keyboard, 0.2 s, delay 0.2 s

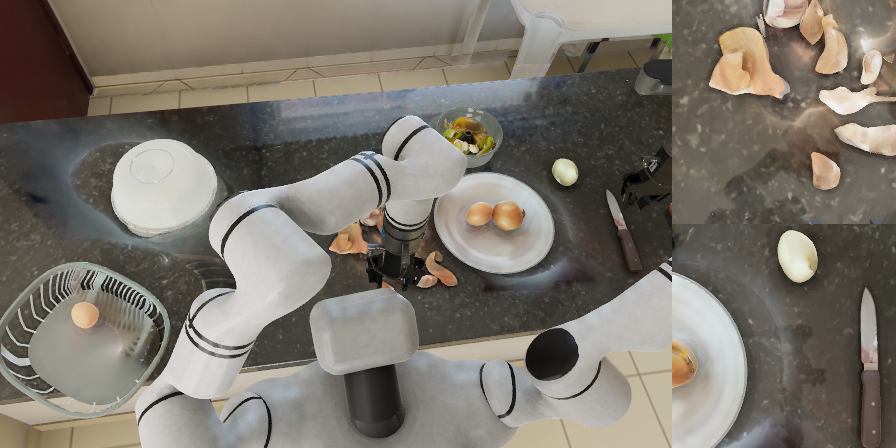R 488 720 478, 1 100 0, 100 -1 1, 20. L 91 782 366, 0 100 0, 100 0 -6, 36. Camera 883, 0 85 52, 100 0 0

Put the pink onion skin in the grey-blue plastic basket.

L> d1 f23 w8
